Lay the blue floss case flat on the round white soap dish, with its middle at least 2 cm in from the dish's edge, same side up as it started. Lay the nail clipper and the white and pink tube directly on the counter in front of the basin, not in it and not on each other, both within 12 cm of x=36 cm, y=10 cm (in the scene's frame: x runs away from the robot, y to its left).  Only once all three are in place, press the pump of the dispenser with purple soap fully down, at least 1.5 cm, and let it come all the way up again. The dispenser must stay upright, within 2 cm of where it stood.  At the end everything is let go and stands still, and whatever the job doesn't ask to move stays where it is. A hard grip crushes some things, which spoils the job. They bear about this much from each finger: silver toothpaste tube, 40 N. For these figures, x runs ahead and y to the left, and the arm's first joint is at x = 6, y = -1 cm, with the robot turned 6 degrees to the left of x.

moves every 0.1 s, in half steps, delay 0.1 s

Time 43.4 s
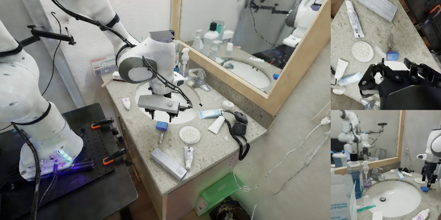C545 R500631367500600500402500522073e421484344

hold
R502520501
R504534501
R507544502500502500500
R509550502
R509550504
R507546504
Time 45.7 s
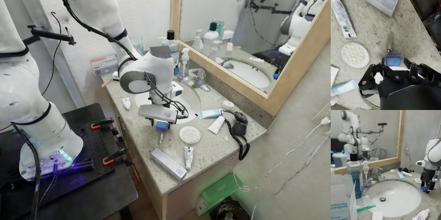C545 R500643367500600500403500522073e431487349

R503498497
R499498498
hold
hold
hold
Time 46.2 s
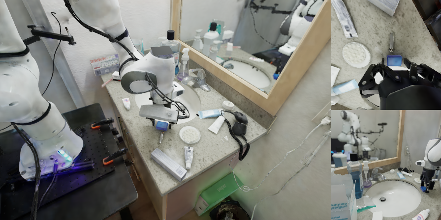C545 R500643367500600500403500522073e431488349

hold
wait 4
R498498499500500500460
R498498499500500500460
R498498499500500500460
R498498499500500500460
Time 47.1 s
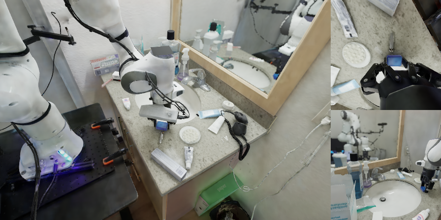C545 R500643367500600500403500522052e431488349

R498498499500500500460
R498498499500500500460
R498498499500500500460
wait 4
R498470499
R498444501
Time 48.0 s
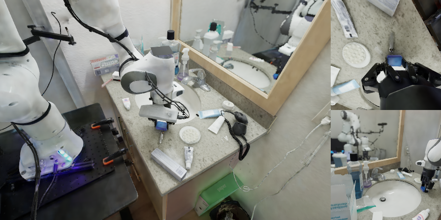C545 R500642367500600500402500522052e428487347

R500422500
R499412498
R499432496
R497458497
R495482495
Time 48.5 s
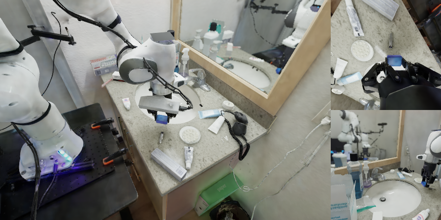C545 R501630367501600501402500521052e421484344

R496496495
R499500496
R501500496
hold
hold
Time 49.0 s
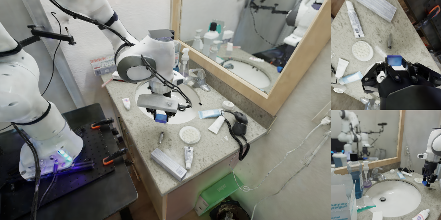C545 R500630366500600500402500522052e419483343

hold
R503498503
R504498505
R504498505
R504498505
R501498504
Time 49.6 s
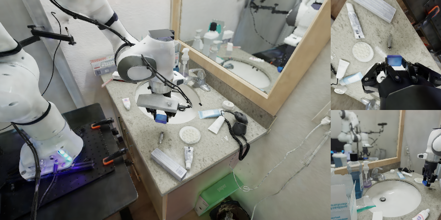C545 R500630366500600500403500523052e419483343

hold
hold
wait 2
R528498488
R556494478
R556496478
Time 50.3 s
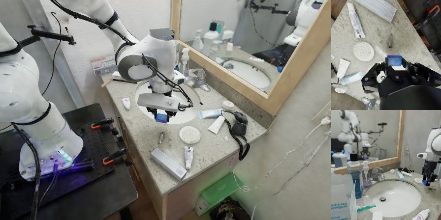C545 R503628365501600500403501524052e421484343

R569500473
R579506470
R590506465
R577510471
R579520470
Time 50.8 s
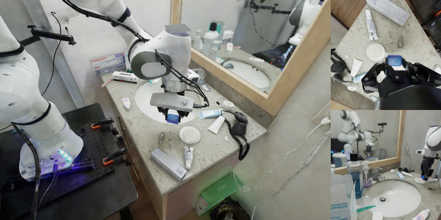C545 R516625360502600499403502524052e426485344

R579530472503496503490
R581534472503496503490
R572536474501496504490
R553546481501496504490
R537554490503496503490
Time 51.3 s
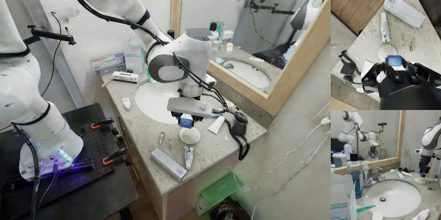C545 R527627356501600498403501524052e434489346

R524556496503496503490
R520552497504496501490
R518546497504496501490
R518542497506496498490
R518538499505496496490
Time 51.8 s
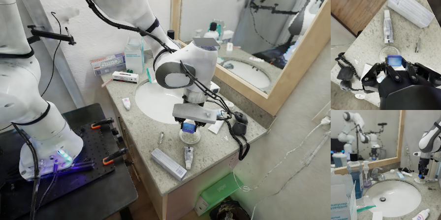C545 R528633355498600498403499524052e439491348

R516538500505496496490
R515540502505496496490
R515536502505496496490
R515532502505496496490
R515526500505496496490
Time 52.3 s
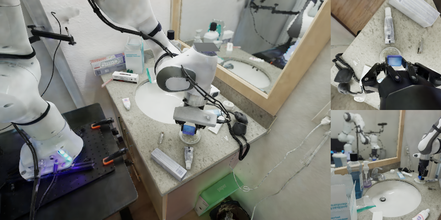C545 R529636355498600498403499524052e442493349

R515524500505496496490
R513522501505496496490
R513522501505496496490
R510520499
R508514500
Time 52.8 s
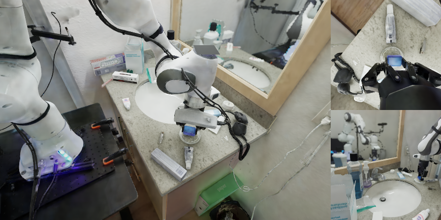C545 R530638355499600500403500523052e443494349

R504506501
hold
R501496502
R498496501
R498496501
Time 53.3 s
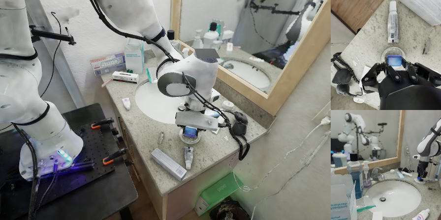C545 R531639355500600500402500522052e445495349

R496498499
R496498499
R496498499
R496498499
R496498499
R496498499
R496498499500502500521
R496498499500502500521
R496498499500500500521
R496498499500500500513
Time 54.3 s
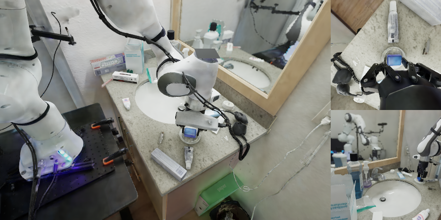C545 R531639355500600500402500522069e445495349

R496498499
R498496499
R498496501
hold
hold
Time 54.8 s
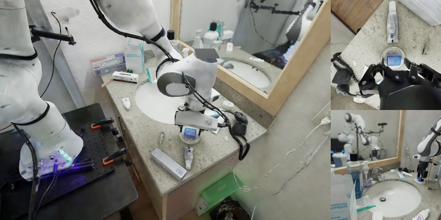C545 R530638355500600500402500522073e444494349

hold
hold
hold
R500472500
R500444500
R472418495
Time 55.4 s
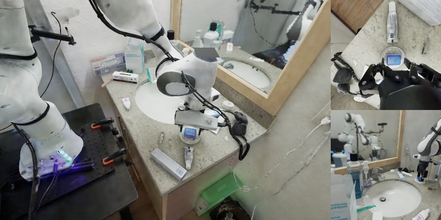C545 R531635355501600501402501522073e440492347

R442404491
R411428487497500503462
R393458488497502503462
R385486488497502503465
R389504489497502503476
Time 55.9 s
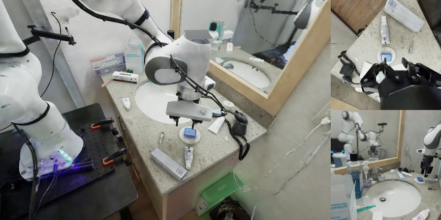C545 R519625353500600501402500521048e429486343

R406508490498502501486
R425506491
R442504493
R457500495
R470504496
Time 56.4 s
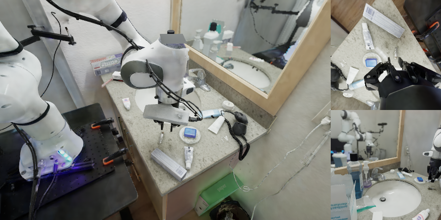C545 R503628351498600502402498521034e420483340

R481508497
R489510497
R493512498
R495512497
R495512497
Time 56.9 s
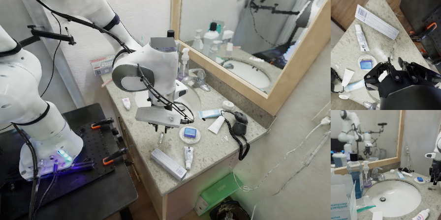C545 R499630351499600502402499521034e418483339

R498512499
R502508499
R506504498
R508502500
R510502499
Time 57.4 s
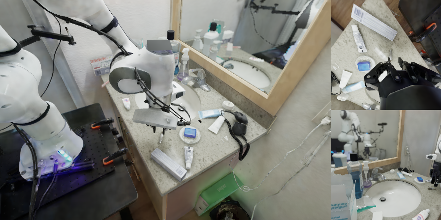C545 R498631351499600502402499521034e418483339

R510502499
R510502499
R508502500
R506502500
R506502500
R506502500
